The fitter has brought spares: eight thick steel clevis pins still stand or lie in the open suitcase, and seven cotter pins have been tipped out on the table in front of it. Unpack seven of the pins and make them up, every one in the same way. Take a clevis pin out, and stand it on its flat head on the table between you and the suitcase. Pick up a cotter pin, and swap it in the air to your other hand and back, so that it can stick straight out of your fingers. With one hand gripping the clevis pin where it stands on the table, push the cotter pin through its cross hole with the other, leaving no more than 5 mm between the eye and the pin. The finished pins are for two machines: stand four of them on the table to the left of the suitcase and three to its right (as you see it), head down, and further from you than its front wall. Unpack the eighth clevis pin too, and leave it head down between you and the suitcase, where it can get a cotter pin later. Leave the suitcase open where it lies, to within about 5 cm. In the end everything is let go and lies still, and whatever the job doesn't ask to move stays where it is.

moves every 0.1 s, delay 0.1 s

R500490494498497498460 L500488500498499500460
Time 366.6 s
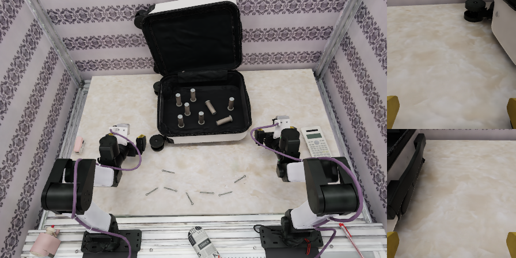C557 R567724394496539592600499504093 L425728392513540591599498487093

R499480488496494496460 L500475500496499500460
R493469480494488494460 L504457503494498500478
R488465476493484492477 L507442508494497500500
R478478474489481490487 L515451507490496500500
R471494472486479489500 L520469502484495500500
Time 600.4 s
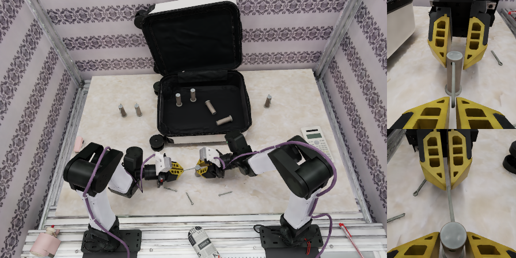C557 R492732355410543498497498600020 L479731353596523514515498401003

R502508500498501496490 L506504492499504499498
R502508500498501496490 L505504492499504499498
R502508500498501496490 L504504492499504499498
R502508500498501496490 L504504492499504499498
R502508500498501496490 L500500500500500500498
R502508500498501496490
R502508500498501496490
R502508500498501496490
R502508500498501496490
R502508500498501496490
R502508500498501496490
R502508500498501496490
R502508500498501496490
R502508500498501496490
R502508500498501496490
R502508500498501496490
R502508500498501496490 L500500503500506502498
R502508500498501496490 L500499507500512505498
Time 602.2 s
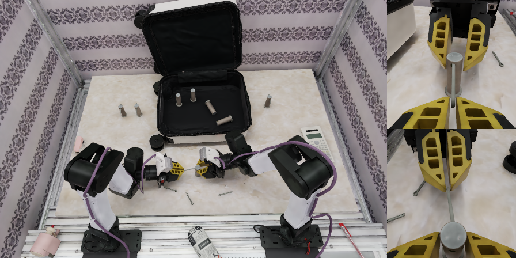C557 R492732355410543498497498600020 L480731353596523514515498401003

R502508500498501496490 L500499508500513505498
R502508500498501496490 L500497508500512507498
R502508500498501496490 L500495508501511509498
R502508500498501496490 L499495508501509509498
R502508500498501496490 L499494508501508509498
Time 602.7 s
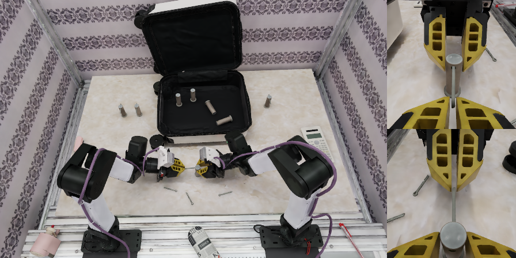C557 R492732355410543499497498600020 L481730355596530499500496400003

R502508500498501496490 L499493509502508510498
R502508500498501496490 L501493507503506508498
R502508500498501496490 L503493506504503505498
R502508500498500496490 L506494506504501503498
R502508499498500496490 L508494506504500501498
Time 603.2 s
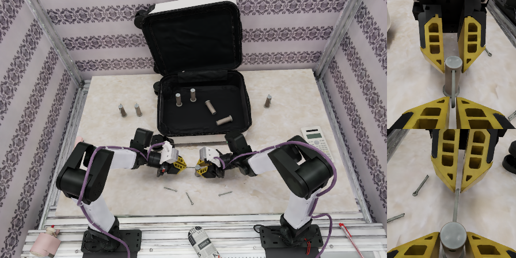C557 R492732355410543499498498600020 L482729356592537490492494400003

R502508499498501497490 L511494506503500501498
R502508499498501496490 L511494506
R502508499498501496490 L512494506
R502508500498501496490 L513494506
R502508500498501496490 L513494506
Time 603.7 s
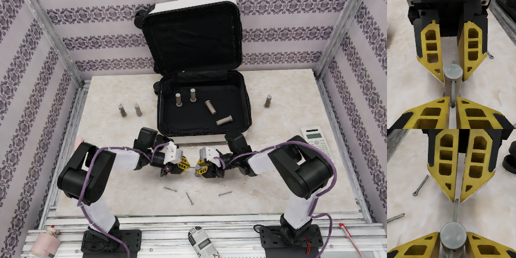C557 R492732355410543499497498600020 L486729356592539490491496400003

R502508499498501496490 L512494506
R502508500498501496490 L510495506
R502508500498501496490 L510495506
R502508500498501496490 L511495506
R502508500498501496490 L510496506
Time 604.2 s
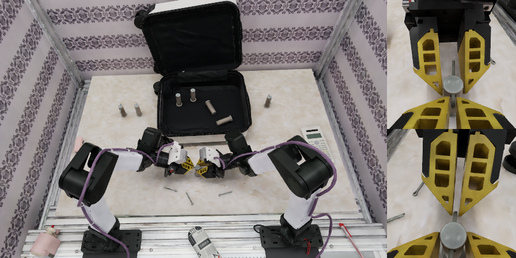C557 R492732355410543499497498600020 L489729355591540491492496400003

R502508500498501496490 L508496507
R502508500498501496490 L507495507502500498498
R502508500498501496490 L506495507503500497498
R502508500498501496490 L506495507503501497498
R502508500498501496490 L506495507503501497498
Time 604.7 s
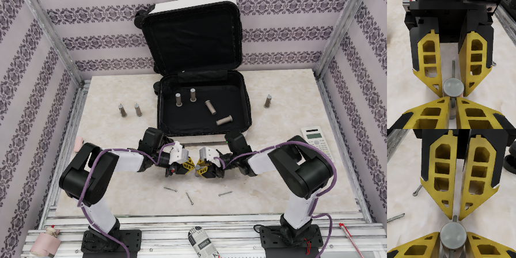C557 R492732355410543499497498600020 L490729355591541491493494400003

R502508500498501496490 L506495507504501497498
R502508500498501496490 L506495507504501497498
R502508500498501497490 L506495507504501497498
R504496500498501500490 L506495507504501497535
R505485499498501504490 L506495506504501497535
R505485500498501504490 L498496507503501498522
R504486499498500504490 L487497508
R503486499499500504490 L479492507499498500514
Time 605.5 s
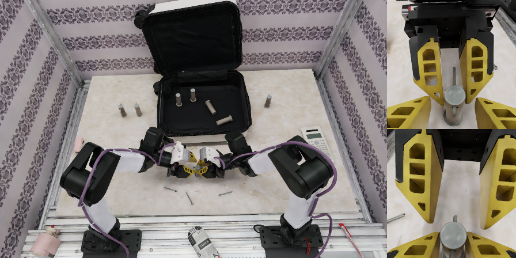C557 R492732355410543499498499600020 L491728356592539491491498400037

R503486499499500504490 L471489507498495501514
R503486498499499504490 L474475508497491501508
R503486499499499504490 L479460510499488501500
R502487499500499504490 L486461507499490501500
R500481499501498507490 L488464511496486503500
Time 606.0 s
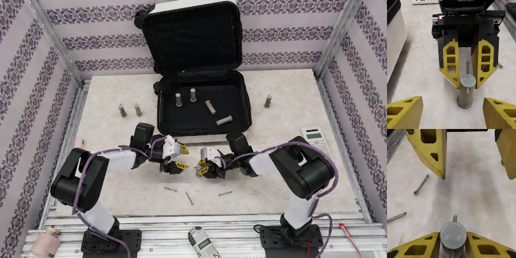C557 R493732355410543499500501600020 L484720360593538499499500400051

R498476499502497511490 L489467517493482505500
R496474499503497513490 L489468519493480505500
R497464502505497519490 L489468527494476505500
R497454505507498524490 L488473532493473505500
R504449509510501524490 L487484539493470506500
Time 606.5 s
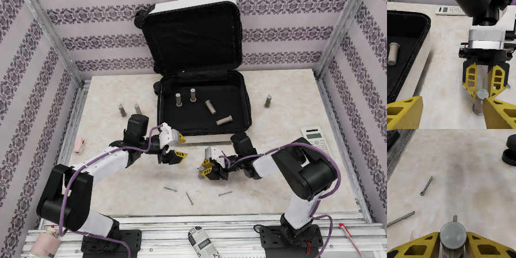C557 R496731354407538499503508600020 L483707366591539514516497401051

R510449511511503523490 L486491544493469506500
R519453513512506517490 L487495546494468505500
R525456515513508513490 L487496550496468505500
R529460516514510509490 L487499553497468505500
R530465516513510507490 L486500555497467505500
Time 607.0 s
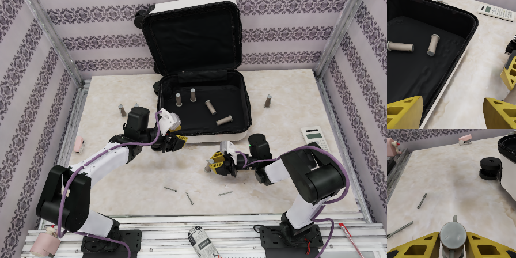C557 R505722357404523513515509598020 L481705379580546538547491412051

R532471515511511505490 L485499555498467504500
R533474514510511503490 L485496555499467504500
R533477513508511502490 L484496555500467504500
R533479513507511501490 L483495554500467505500
R533483512506511501490 L482496553500467505500
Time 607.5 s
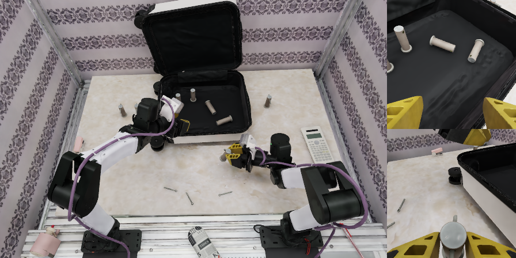C557 R520714364408519534535504594020 L480706397562552559573489433051

R534484512505511500490 L480498551499466505500
R534484512505511500490 L478502549497466506500
R535483512505511500490 L477505547496466506500
R535483512506511499490 L475506545495466507500
R535484512505511499490 L474508543495466507500
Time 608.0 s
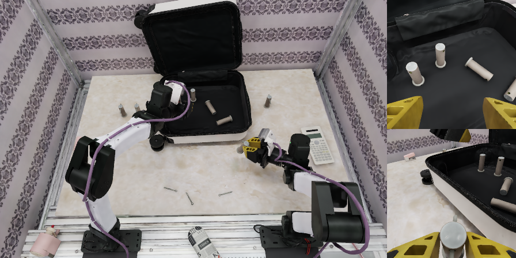C557 R537710369417519553554505584020 L479705416538554575591490460051

R534483512506511498490 L474511537495468507500
R534482513506511498490 L474514532495469507500
R536479516507511497490 L474516524495473507500
R538476518508512497490 L475516520495476507500
R536473519509511496490 L476514515496479507500
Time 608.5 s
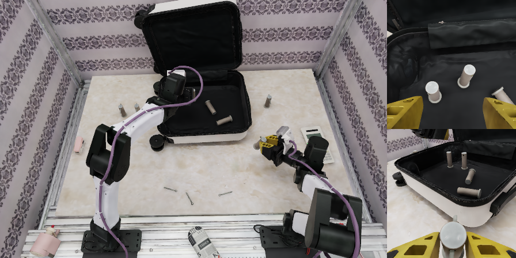C557 R552710372430521568571509570020 L478708430514558580599491489051

R537471524511512495490 L478511513497482507500
R539470529511513494490 L479511510497483507500
R536472530510513494490 L480509508497486507500
R534478537509514494490 L481509507498487506500
R531483543509515494490 L481508506498488506500
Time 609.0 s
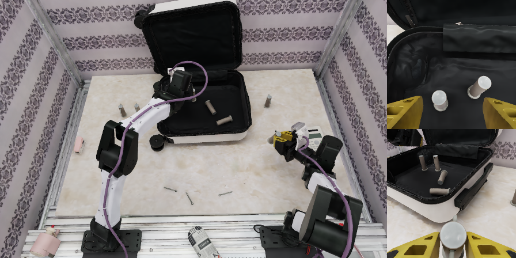C557 R565708377442521579581509557020 L476710435502560580600493503051

R532485549510517493490 L482508507498488506500
R532482553512518492490 L483508507498488507500
R531477556514518491490 L483507504498490507500
R531475557515518491490 L483507501498492507500
R532474558516519490490 L483506499498493506500
